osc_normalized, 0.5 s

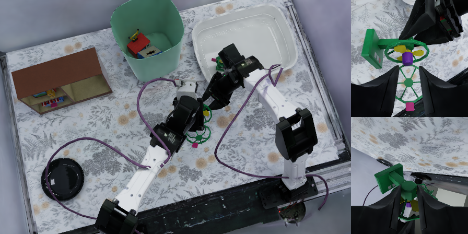R 355 -95 135, -5 59 -81, -74 -56 -36, 28. L 314 -54 190, 46 -50 -73, -40 -85 33, 34. Camera 57 88 1387, 22 -6 -97, -27 -96 0

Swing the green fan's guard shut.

[-0.018, 0.003, -0.006, -0.004, 0.004, 0.005, 1.00, -0.328, 0.172, 0.093, -0.179, -0.435, 0.200, 0.26]
